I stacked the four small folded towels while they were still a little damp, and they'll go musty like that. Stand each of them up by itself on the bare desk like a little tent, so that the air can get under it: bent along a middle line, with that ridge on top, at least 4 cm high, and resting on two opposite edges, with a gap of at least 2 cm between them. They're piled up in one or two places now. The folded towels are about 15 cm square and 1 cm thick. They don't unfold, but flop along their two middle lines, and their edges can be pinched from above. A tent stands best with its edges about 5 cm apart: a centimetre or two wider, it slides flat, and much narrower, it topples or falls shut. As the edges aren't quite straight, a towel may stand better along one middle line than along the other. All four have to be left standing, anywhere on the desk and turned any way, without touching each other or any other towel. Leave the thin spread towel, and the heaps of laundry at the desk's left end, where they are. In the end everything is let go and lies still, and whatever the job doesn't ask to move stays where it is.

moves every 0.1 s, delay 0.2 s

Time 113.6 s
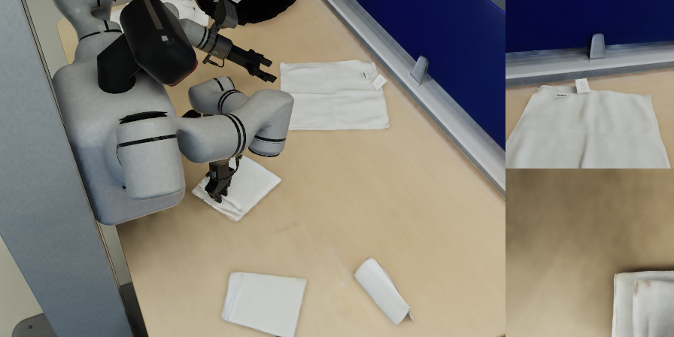C547 R482766469500600500555500584019e508667427 L514737556582556511514498401065e415701507

R498506500e499495505
R499505500e499494505
R500500500
R500500500
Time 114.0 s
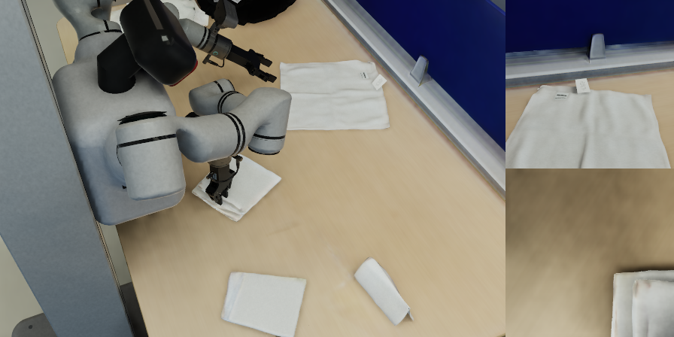C547 R483768470500600500555500584019e508666428 L514737556582556511514498401065e415701507

hold
hold
R500502500
R500503500
R500503500500500500480
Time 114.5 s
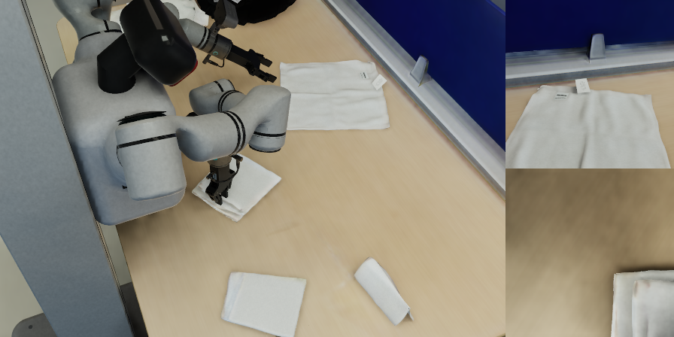C547 R483768470500600500555500584019e508666428 L514737556582556511514498401065e415701507

R500502500500500500481
R499501499500500500490
R499501500500500500491
R499501500500500500491
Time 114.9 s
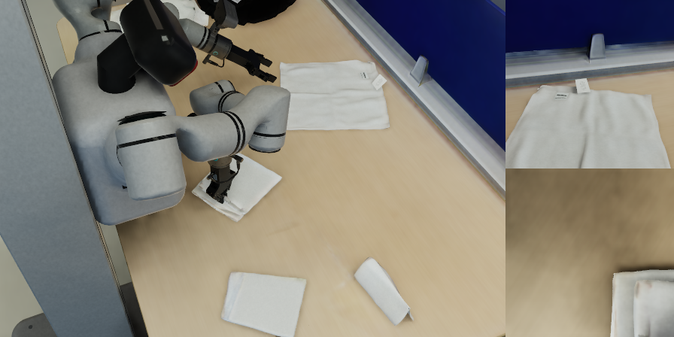C547 R483769470500600500555500583009e508666428 L514737556582556511514498401065e415701507

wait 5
R504483501500495500491
R508467502499490500491
R517458504500489499491
R520458503500490499491
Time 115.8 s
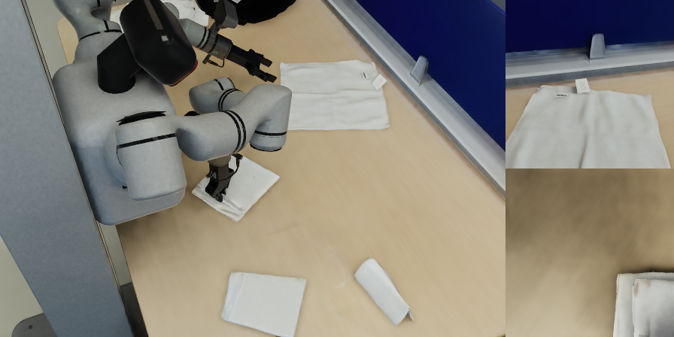C547 R482765470499600500550501586009e509664428 L514737556582556511514498401065e415701507

R522455503500492499491
R524452504500494499491
R528451504500495499491
R530451503501495499491
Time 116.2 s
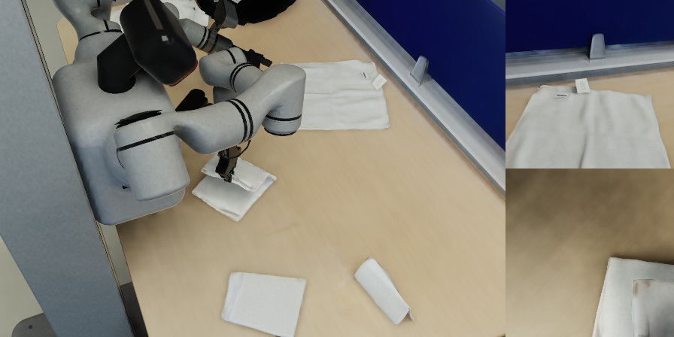C547 R489748471499600499538501593009e514653427 L514737556582556511514498401065e415701507

R532460503501495499491
R533469502500495498491
R535481498
R537489494
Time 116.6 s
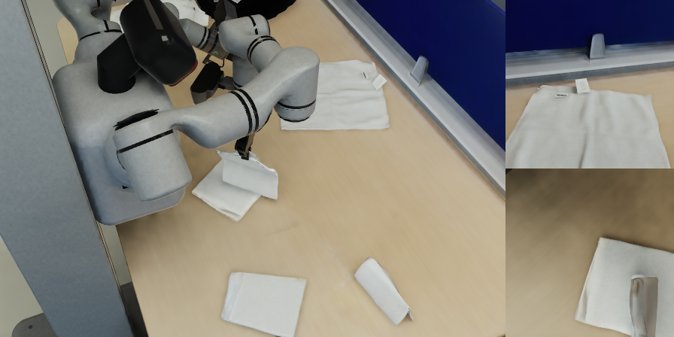C547 R499731472499600500529501596009e519643423 L514737556582556511514498401065e415701507

R525495494
R524496492
R529496489
R536495486
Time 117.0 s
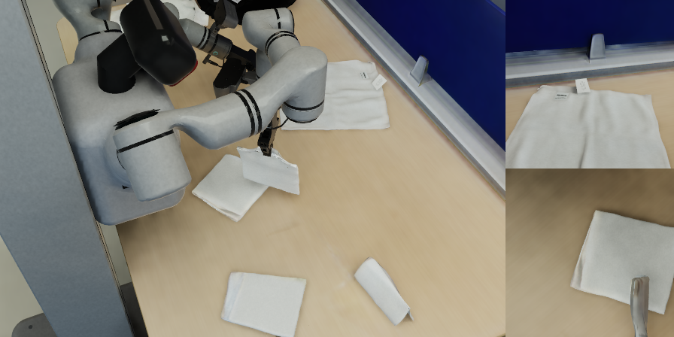C547 R511727470500600499528501596009e521640419 L514737556582556511514498401065e415701507

R534495485
R535496485
R536496484
R535496485
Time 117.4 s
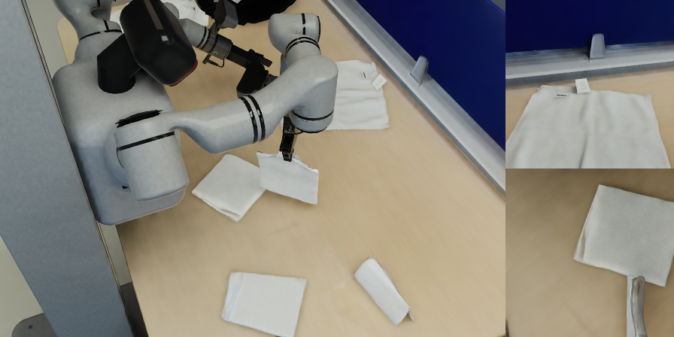C547 R523726465500600499527500596009e524640413 L514737556582556511514498401065e415701507

R535497486e504504489
R529497488e503504492
R527498491
R529498496
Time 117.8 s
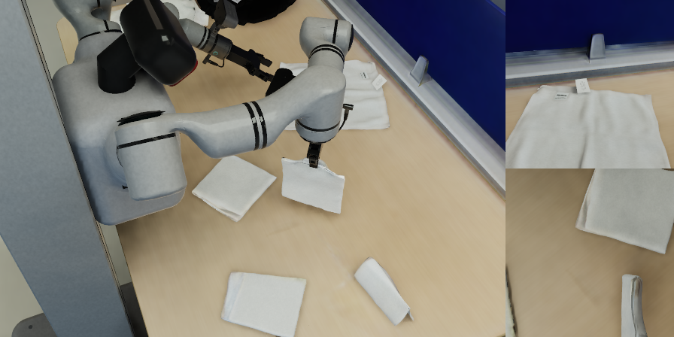C547 R536725460500600500528500596009e526640409 L514737556582556511514498401065e415701507

R522507507502501500491
R512516517504500499491
R505523523504499499491
R504525522504500499491
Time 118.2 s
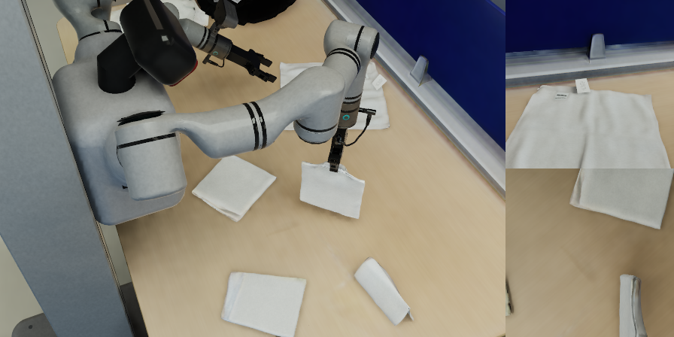C547 R546727460501600501529499596009e525642411 L514737556582556511514498401065e415701507

R502523521503500499491
R502518518503500499491
R502514516503500499491
R503510513503499499491
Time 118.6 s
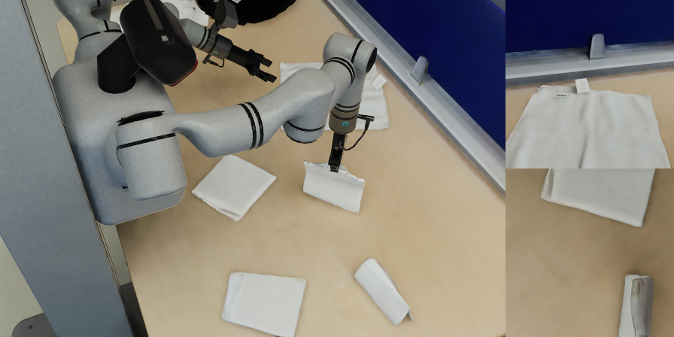C547 R548737468502600506529493596009e522648417 L514737556582556511514498401065e415701507

R503507511
R502506509502500499491
R500505508e497504503
R501504506
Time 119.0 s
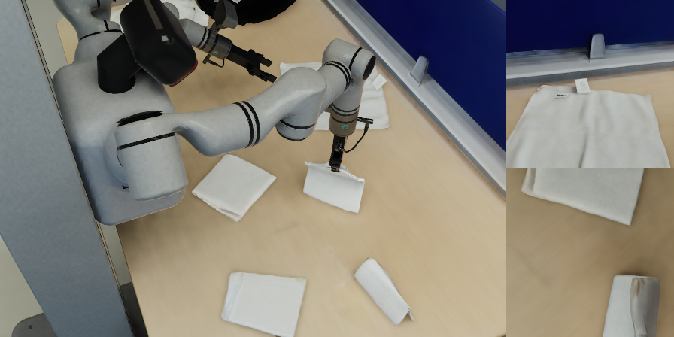C547 R550741473503599510528490595009e519650421 L514737556582556511514498401065e415701507

R502503506501500499491
R501503508502500499491e498503502
R501504506
R501503502
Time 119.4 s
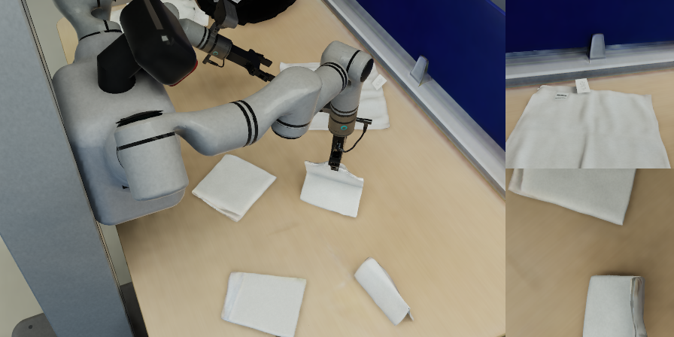C547 R550743475504599512528488595009e518652423 L514737556582556511514498401065e415701507

R500499503
R501498502
R500498502e502499497
Re503500496
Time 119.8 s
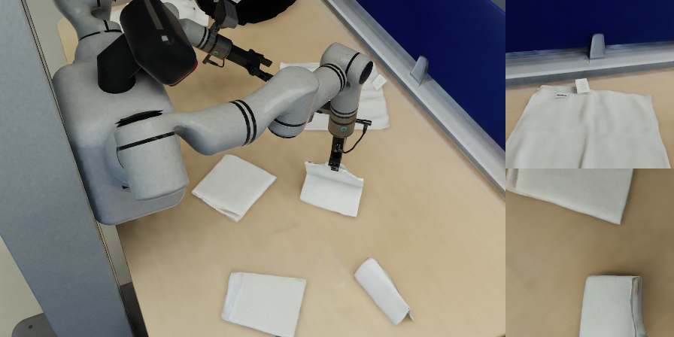C547 R550744476504599512529487595009e516653424 L514737556582556511514498401065e415701507

hold
hold
hold
R500487492504503499491
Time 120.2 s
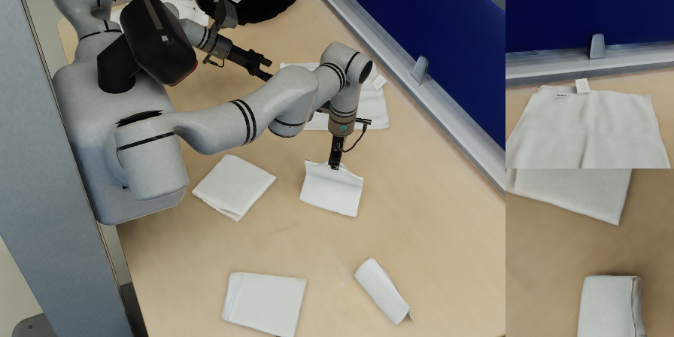C547 R550744476504599512528487595009e517652423 L514737556582556511514498401065e415701507

R499475485508506498491
R503477471509507497491
R503485466508508496491
R497496466510505495491
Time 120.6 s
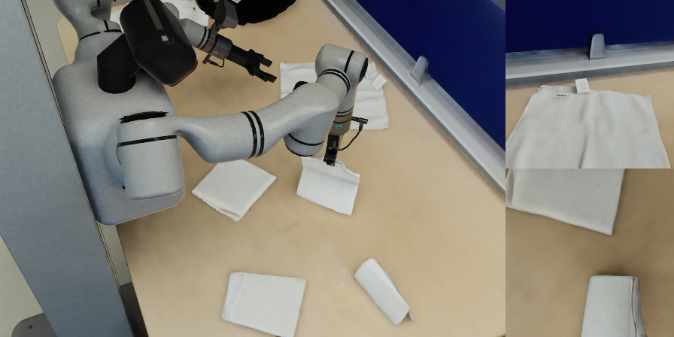C547 R548738474506598519533480592009e524652409 L514737556582556511514498401065e415701507

R494502469512501494491
R495506470511501495491
R499503482506501497491
R500505487504500498491
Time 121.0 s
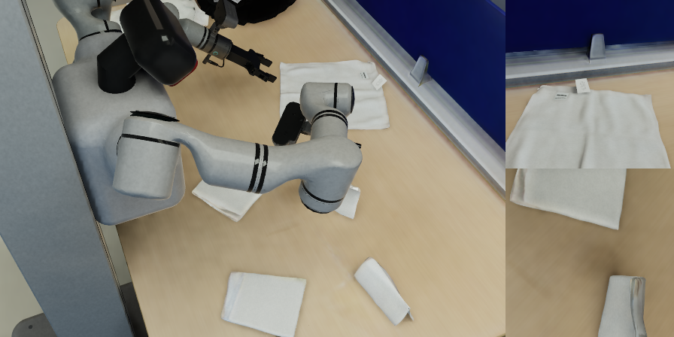C547 R545737462513593533536464586009e528653384 L514737556582556511514498401065e415701507

R498506491506500497491
R497508488506501497491
R498506490505500498491
R499505492503500499491
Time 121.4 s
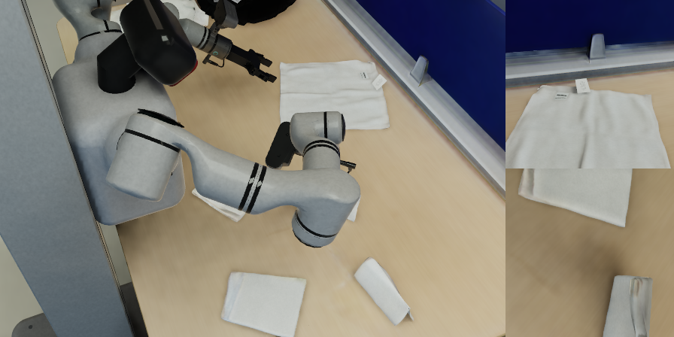C547 R544739457517590541535456583009e526656372 L514737556582556511514498401065e415701507

R499504493503501499491
R499503495503500498491e492510487
R499504494503500498491
R497504495503500499491
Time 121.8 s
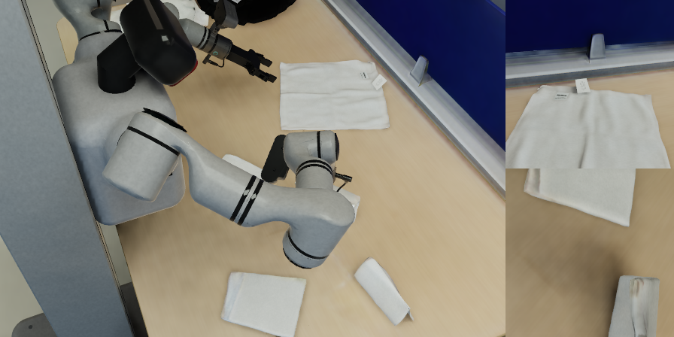C547 R543741454518587545534451581009e523659365 L514737556582556511514498401065e415701507

R497503497
hold
hold
hold
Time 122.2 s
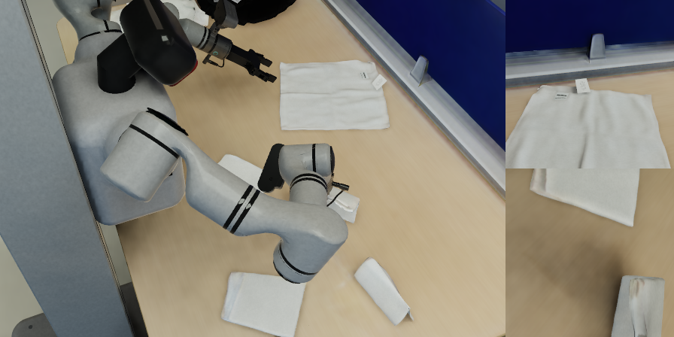C547 R542743452519586547533449579009e520662361 L514737556582556511514498401065e415701507

hold
R494505498503506498491
R487511495506512496491
R484522495506512497491
R489526497506513497491
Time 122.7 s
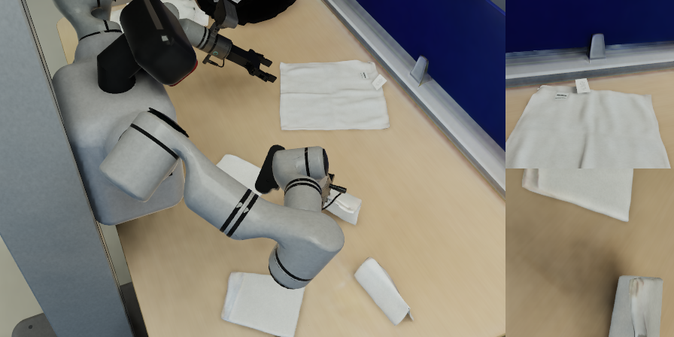C547 R541743451525584549537445575009e517666360 L514737556582556511514498401065e415701507

R494529501507508497491
R495529504507502497491
R500525502505501497491
R499517502504500498491e474518499
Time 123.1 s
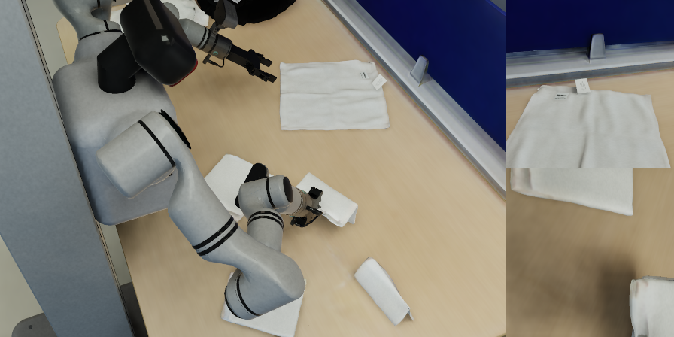C547 R538754451536577552543437564009e503681356 L514737556582556511514498401065e415701507

R500513503503500499491e478516502
R500513503
R500511504502501500491
R500508504
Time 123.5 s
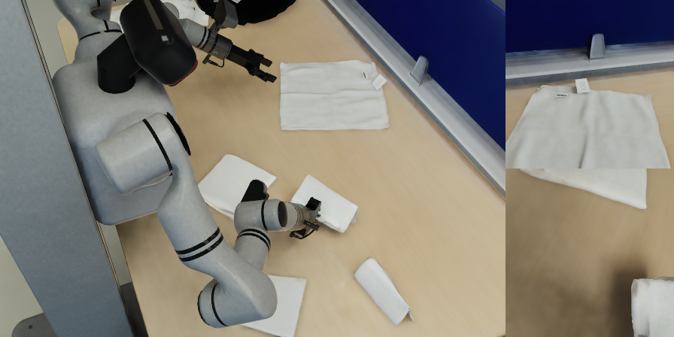C547 R539761451538574555541433562009e494687355 L514737556582556511514498401065e415701507

R499507502
R501505504e488509506
R502505505501500499491e486511507
R499507505
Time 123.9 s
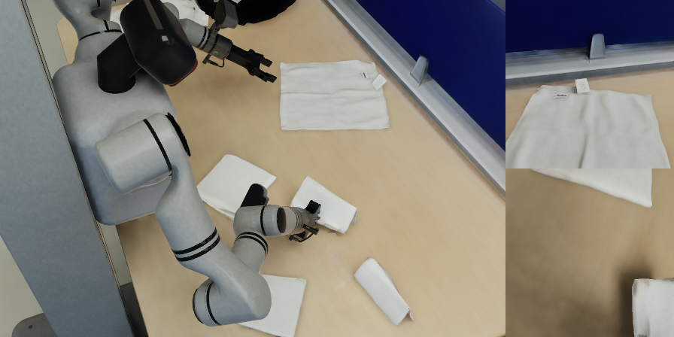C547 R540764452539573556540431561009e492689357 L514737556582556511514498401065e415701507

R500506505
R501503503
R500500503e495503502
Re494503501
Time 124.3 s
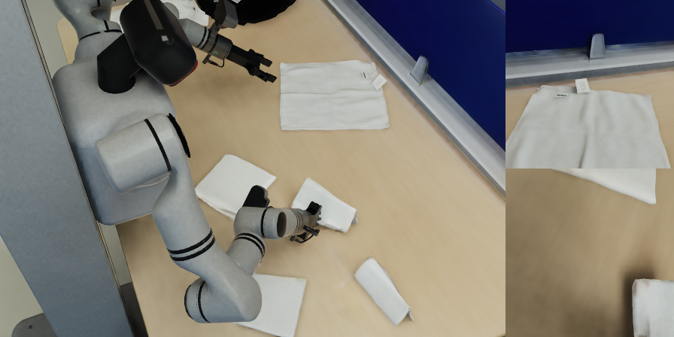C547 R540766453540572557541431560009e488692359 L514737556582556511514498401065e415701507

R498501501
hold
R500500501501500500514
R500500501501500500511
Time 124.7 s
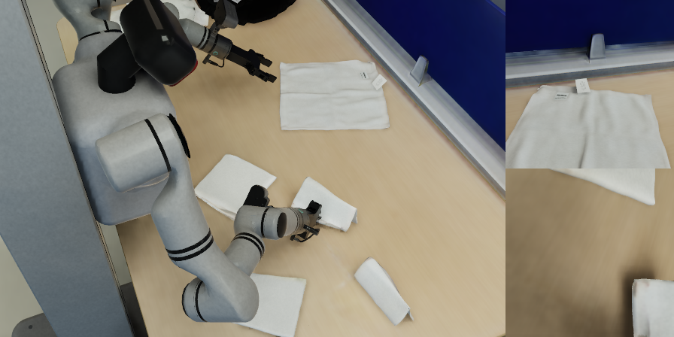C547 R540766454539572557540431560009e487693359 L514737556582556511514498401065e415701507

R500501500500500500509
hold
hold
hold
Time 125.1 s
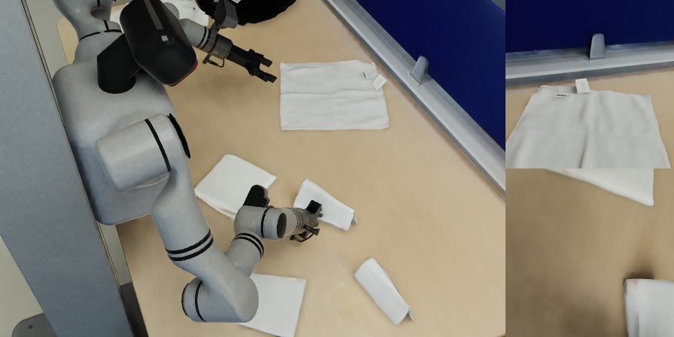C547 R540766454539572557540430559019e487693359 L514737556582556511514498401065e415701507

R495492493496500504500
R490485486491499507500
R493467487487499509500
R496456489484499510500
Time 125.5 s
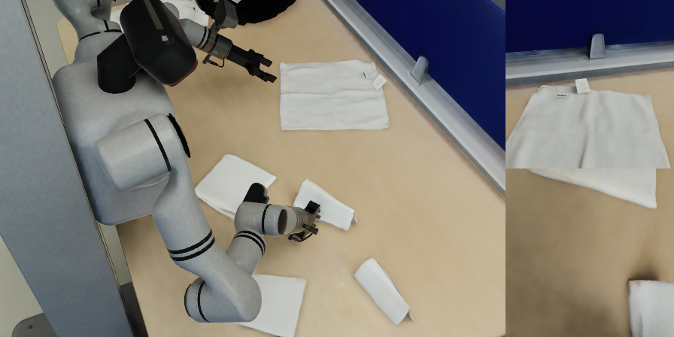C547 R538764452536576554543435562019e491691360 L514737556582556511514498401065e415701507

R501456498485498509500
R504466500484498509500e547474539
R511471504484499509500e542472547
R513473509485499509500
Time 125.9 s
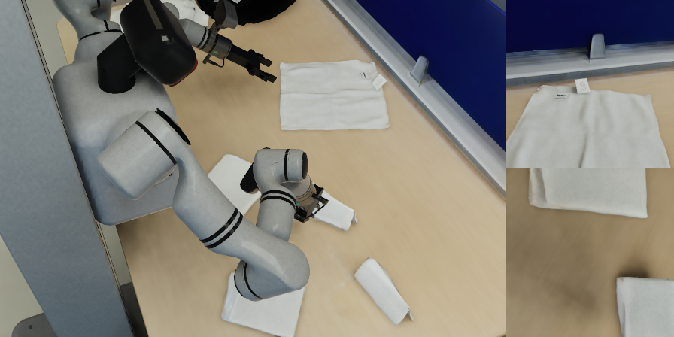C547 R537749448524590537551456574019e509681367 L514737556582556511514498401065e415701507

R518476514486499509500
R519481515488499508500
R515486513492499506500
R512492512494499504500
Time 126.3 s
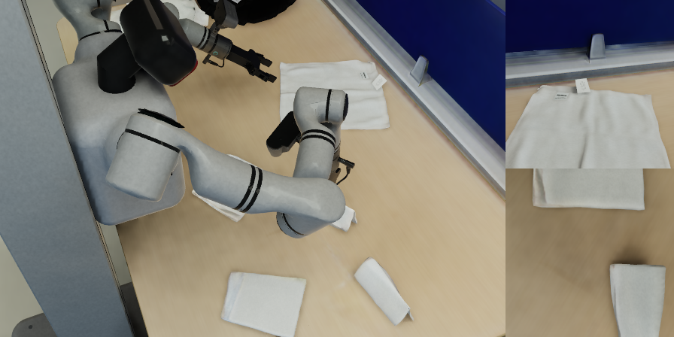C547 R544740451511598516555480581019e522669386 L514737556582556511514498401065e415701507

R511496510495500503500
R509496510496500503500
R508497508496500503500
R507497508497500502500
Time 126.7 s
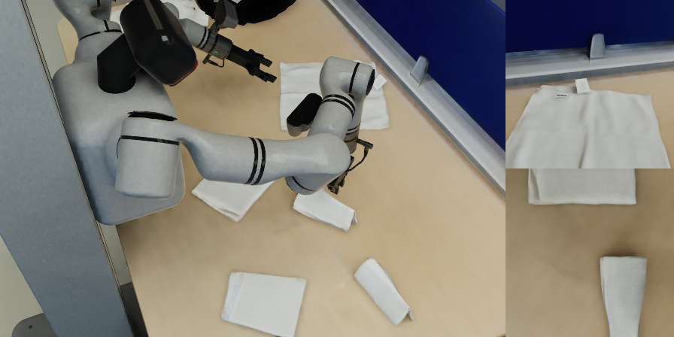C547 R549737454504600507556491583019e525661400 L514737556582556511514498401065e415701507

R505497508
R504498507498500501500
R505499505
R505498507498500501500
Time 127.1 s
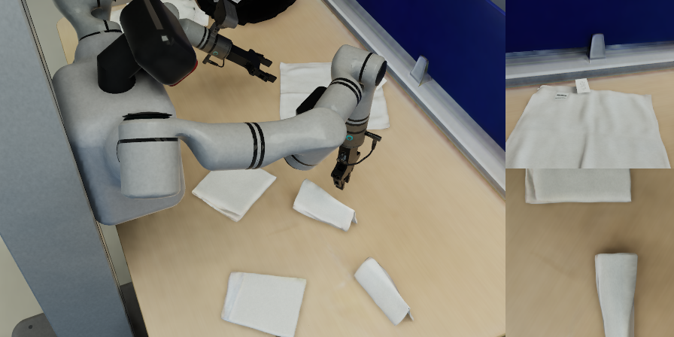C547 R552737456502600503556497583019e524656409 L514737556582556511514498401065e415701507

R503498505
R500498505
R500499502
hold
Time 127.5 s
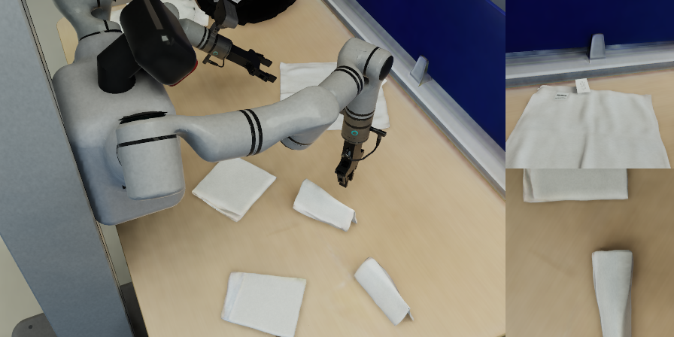C547 R554736458500600500556500583019e522653416 L514737556582556511514498401065e415701507

hold
hold
R486501506500504501500
R472502511500508501500
R471503509500506501500
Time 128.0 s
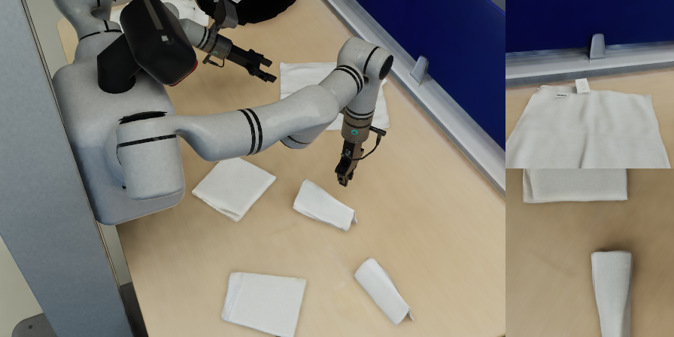C547 R553736459500600501558499582019e521653416 L514737556582556511514498401065e415701507

R472504507499506500500
R470504509499508500500
R471504510499506501500
R472504508499506500500
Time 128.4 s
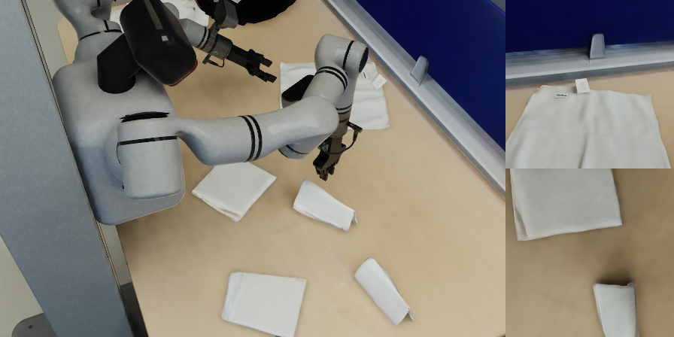C547 R541737463500600501567499574019e521657415 L514737556582556511514498401065e415701507

R472503509499507500500
R472503509500506501500
R485502504500503500500
R488502503499502500500
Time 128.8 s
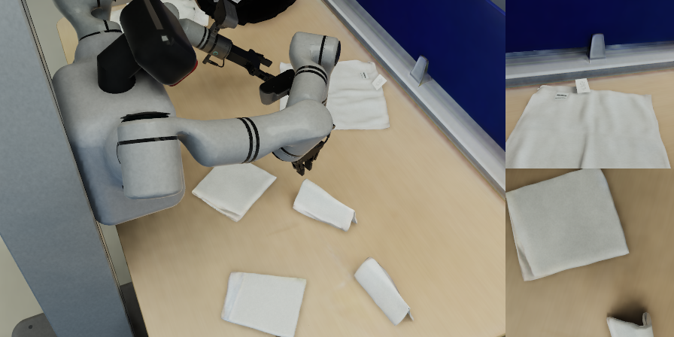C547 R530738468499600501575500566019e519660416 L514737556582556511514498401065e415701507

R488502503499504500500
R486501505500503500500
R489501503500502500500
R491501502499502500500
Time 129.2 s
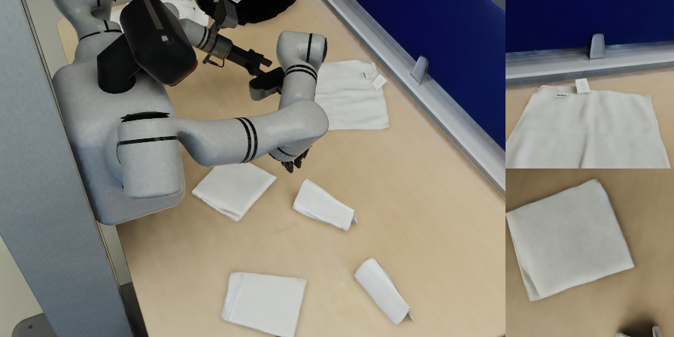C547 R524738470499600501578500562019e517662418 L514737556582556511514498401065e415701507

R493501501
R493501502500501500500
R494501501500502499500
R493501501499502500500
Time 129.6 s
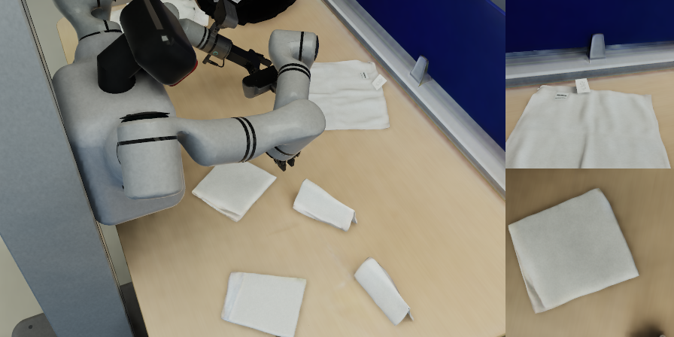C547 R521738471499600500580500560019e516662419 L514737556582556511514498401065e415701507

R495501500e501495501
R498501500e503494500
R502499500
R503499499
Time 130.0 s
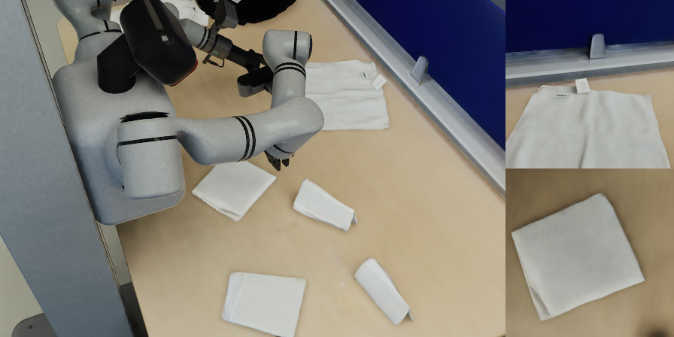C547 R518739472499600500581501559019e516662420 L514737556582556511514498401065e415701507

R502499499
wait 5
R487508498500497500508
R475516497500495500508
R467522496500493500506
